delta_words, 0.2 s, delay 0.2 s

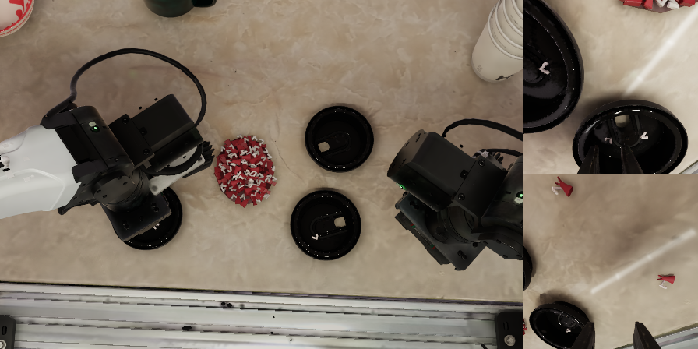R 200 799 140, -16 98 10, 70 19 -69, 32. L -142 829 170, 3 100 1, 52 0 -85, 20. Camera 860, 1 97 24, 100 -1 0

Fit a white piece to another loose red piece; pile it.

R right 29 down 25 near 10 tipnear 2 ccw 1 tipright 4 open 1 L right 3 down 3 away 3 tipaway 0 open 1
